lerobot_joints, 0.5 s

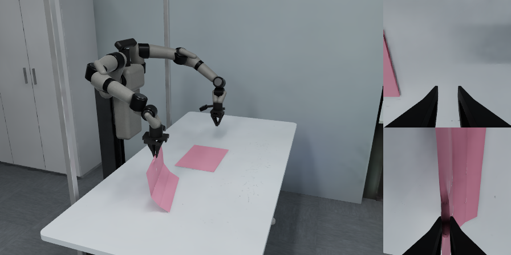R joints -66 78 -67 -77 -3 -23 -74, 384 -474 192, -6 0 -100, 98 20 -6, 8. L joints -84 26 -101 -53 -46 -56 -19, 462 219 112, 0 1 -100, 1 100 1, 22. Camera 996 -1719 819, -32 88 -34, 94 34 0
{"right_j1.pos": -66.3, "right_j2.pos": 77.5, "right_j3.pos": -66.9, "right_j4.pos": -76.7, "right_j5.pos": -3.2, "right_j6.pos": -22.8, "right_j7.pos": -73.7, "right_grip.pos": 9, "left_j1.pos": -83.7, "left_j2.pos": 26.4, "left_j3.pos": -101.5, "left_j4.pos": -53.4, "left_j5.pos": -46.0, "left_j6.pos": -56.1, "left_j7.pos": -18.8, "left_grip.pos": 24}

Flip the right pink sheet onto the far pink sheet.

{"right_j1.pos": -82.2, "right_j2.pos": 82.7, "right_j3.pos": -77.6, "right_j4.pos": -104.6, "right_j5.pos": 4.2, "right_j6.pos": 5.4, "right_j7.pos": -80.3, "right_grip.pos": 0, "left_j1.pos": -83.7, "left_j2.pos": 26.4, "left_j3.pos": -101.5, "left_j4.pos": -53.4, "left_j5.pos": -46.0, "left_j6.pos": -56.1, "left_j7.pos": -18.8, "left_grip.pos": 26}
